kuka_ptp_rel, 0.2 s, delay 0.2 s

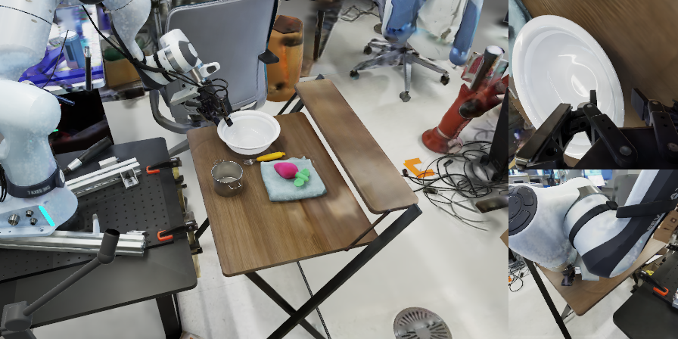R joints 57 44 -19 -110 -44 145 36, 530 302 60, 40 -42 -81, -58 57 -58, 46. Camera 326 -897 984, 18 71 -68, 97 -25 0

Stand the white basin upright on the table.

PTP_REL {A1 -0.37, A2 -0.11, A3 0.30, A4 -0.12, A5 -0.54, A6 0.28, A7 0.35}
GRIP(0.0)
